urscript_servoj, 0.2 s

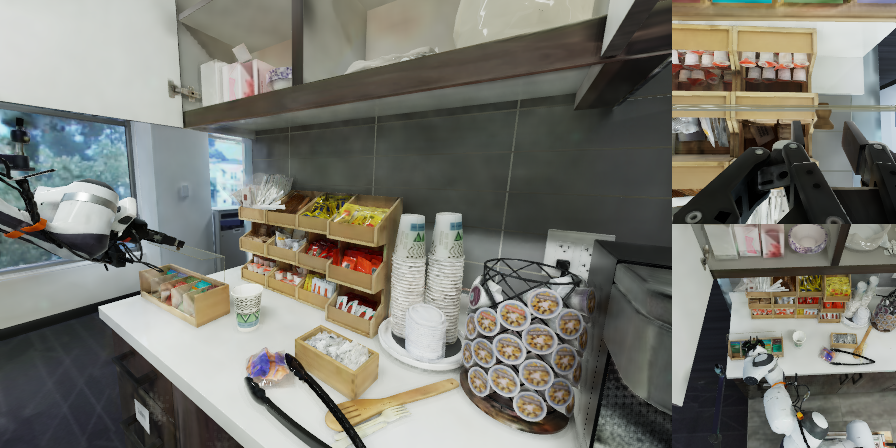R joints 95 49 -63 -102 -56 171 111, 608 516 217, 89 6 -45, -7 100 0, 34. Camera 222 -412 435, 79 59 -16, 60 -80 2
servoj([1.6648, 0.8575, -1.1005, -1.7831, -0.9839, 2.9761, 1.9294])
rq_move(156)

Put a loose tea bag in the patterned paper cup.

servoj([1.6721, 0.8487, -1.0994, -1.7901, -0.9812, 2.9649, 1.9219])
rq_move(157)
